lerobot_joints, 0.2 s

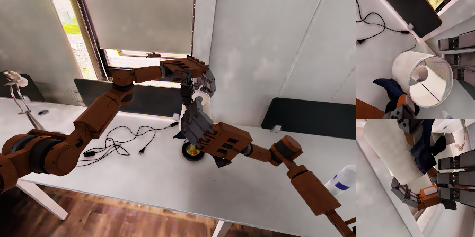R joints 134 -72 -120 -59 -31 -77 -1, 583 -92 323, 97 6 -22, -20 -22 -95, 70, tips -132 -46 137, -172 -125 131, -149 -154 129, -125 -180 116. L joints -152 -104 -85 32 -76 -46 -102, 679 -62 372, -22 9 -97, 94 -23 -24, 80, tips -128 41 142, -187 154 120, -156 178 123, -114 188 116. Torso joints 641. Base. Camera 85 0 786, 75 0 -66, 0 -100 0
{"right_j1.pos": 134.3, "right_j2.pos": -72.5, "right_j3.pos": -120.1, "right_j4.pos": -58.7, "right_j5.pos": -30.5, "right_j6.pos": -77.2, "right_j7.pos": -0.7, "right_grip.pos": 61, "right_thumb_x.pos": -132.0, "right_thumb_y.pos": -46.0, "right_thumb_z.pos": 137.0, "right_index_x.pos": -171.8, "right_index_y.pos": -124.8, "right_index_z.pos": 131.1, "right_middle_x.pos": -148.8, "right_middle_y.pos": -154.3, "right_middle_z.pos": 129.0, "right_ring_x.pos": -124.7, "right_ring_y.pos": -180.2, "right_ring_z.pos": 116.0, "left_j1.pos": -151.8, "left_j2.pos": -104.3, "left_j3.pos": -85.2, "left_j4.pos": 31.7, "left_j5.pos": -75.8, "left_j6.pos": -46.4, "left_j7.pos": -101.8, "left_grip.pos": 66, "left_thumb_x.pos": -128.0, "left_thumb_y.pos": 41.1, "left_thumb_z.pos": 142.3, "left_index_x.pos": -187.2, "left_index_y.pos": 153.9, "left_index_z.pos": 120.3, "left_middle_x.pos": -155.9, "left_middle_y.pos": 177.6, "left_middle_z.pos": 123.1, "left_ring_x.pos": -114.0, "left_ring_y.pos": 187.5, "left_ring_z.pos": 116.3, "t1.pos": 641.0, "forward.pos": 0.0, "left.pos": 0.0, "turn_left.pos": 0.0}

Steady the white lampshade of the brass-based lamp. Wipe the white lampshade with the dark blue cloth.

{"right_j1.pos": 130.7, "right_j2.pos": -71.3, "right_j3.pos": -119.7, "right_j4.pos": -68.0, "right_j5.pos": -33.3, "right_j6.pos": -66.3, "right_j7.pos": 1.3, "right_grip.pos": 61, "right_thumb_x.pos": -132.1, "right_thumb_y.pos": -46.5, "right_thumb_z.pos": 136.6, "right_index_x.pos": -171.1, "right_index_y.pos": -124.3, "right_index_z.pos": 131.2, "right_middle_x.pos": -147.9, "right_middle_y.pos": -152.9, "right_middle_z.pos": 126.6, "right_ring_x.pos": -124.5, "right_ring_y.pos": -180.0, "right_ring_z.pos": 116.1, "left_j1.pos": -151.8, "left_j2.pos": -104.2, "left_j3.pos": -85.2, "left_j4.pos": 31.7, "left_j5.pos": -75.8, "left_j6.pos": -46.2, "left_j7.pos": -101.8, "left_grip.pos": 65, "left_thumb_x.pos": -127.9, "left_thumb_y.pos": 40.7, "left_thumb_z.pos": 142.5, "left_index_x.pos": -187.2, "left_index_y.pos": 154.0, "left_index_z.pos": 120.4, "left_middle_x.pos": -155.9, "left_middle_y.pos": 177.7, "left_middle_z.pos": 123.5, "left_ring_x.pos": -114.0, "left_ring_y.pos": 187.5, "left_ring_z.pos": 116.3, "t1.pos": 641.0, "forward.pos": 0.0, "left.pos": 0.0, "turn_left.pos": 0.0}
